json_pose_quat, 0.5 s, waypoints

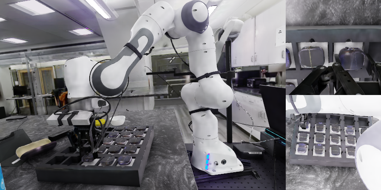R 469 224 76, 1 0 -100, 100 -9 1, 44. Camera 197 733 349, 11 -99 -13, -99 -10 -8
{"arm": {"position": [0.469, 0.224, 0.076], "rotation": [0.002, 0.739, 0.674, 0.004], "gripper": 0.044}}

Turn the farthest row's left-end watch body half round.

{"arm": {"position": [0.466, 0.223, 0.101], "rotation": [-0.001, 0.420, 0.907, -0.003], "gripper": 0.033}}
